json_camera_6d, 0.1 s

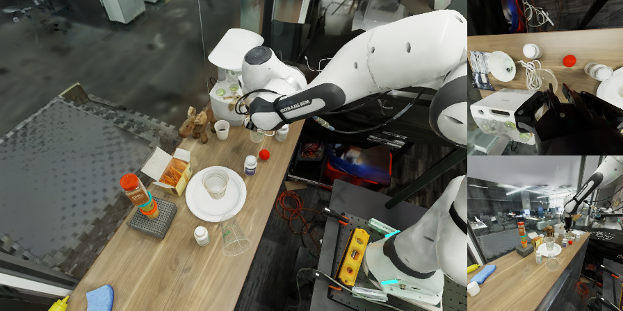R 85 -114 933, 8 40 91, -39 85 -34, 26. Camera 835, 0 -57 -82
{"arm": {"position": [0.085, -0.114, 0.933], "rotation": [0.917, 0.330, -0.223, -0.391, 0.854, -0.343], "gripper": 0.026}}

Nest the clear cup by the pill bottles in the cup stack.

{"arm": {"position": [0.083, -0.105, 0.957], "rotation": [0.916, 0.331, -0.227, -0.393, 0.855, -0.338], "gripper": 0.026}}
